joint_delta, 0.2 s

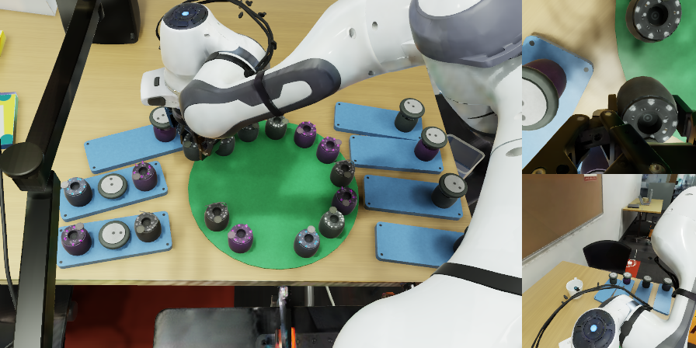R joints -24 74 51 -99 -76 130 -73, 561 248 76, 1 0 -100, -69 -72 0, 53. Camera -12 202 877, 53 -10 -84, -5 -100 9

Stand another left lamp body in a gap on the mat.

R473506485479479537427461
